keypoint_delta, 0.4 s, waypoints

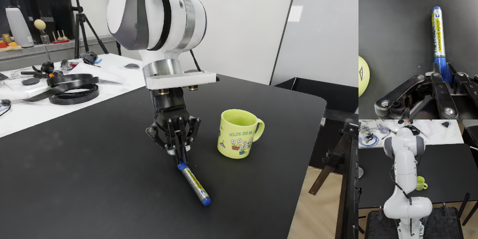R 10 299 337, 23 83 -51, -91 0 -41, 16. Camera 323, 1 50 86, 100 -2 0

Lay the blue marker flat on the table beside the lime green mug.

R501500500532500514469500486
